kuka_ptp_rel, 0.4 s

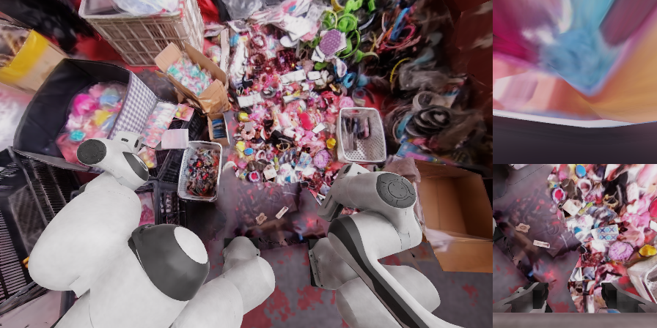R joints 18 -40 -3 -169 -3 128 5, 287 -129 252, -1 -1 -100, 84 -54 0, 63. L joints 30 17 16 -124 4 161 12, 431 665 209, 16 31 -94, 96 -29 6, 78. Camera 280 154 859, 19 4 -98, 1 -100 -4

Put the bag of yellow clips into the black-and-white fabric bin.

R: PTP_REL {A1 6.02, A2 1.74, A3 -1.21, A4 -2.43, A5 -1.59, A6 3.77, A7 -11.43}
R: GRIP(40.4)
L: PTP_REL {A1 1.19, A2 -0.99, A3 -1.72, A4 -1.73, A5 -0.92, A6 1.81, A7 4.08}
